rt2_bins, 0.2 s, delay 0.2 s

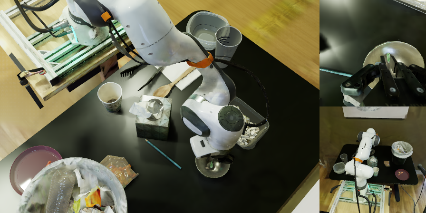R 686 16 43, -3 1 -100, 92 39 -2, 18. Camera 863 -366 1168, -35 30 -89, 64 77 0

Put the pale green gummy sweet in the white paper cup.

0 128 128 125 128 128 128 202
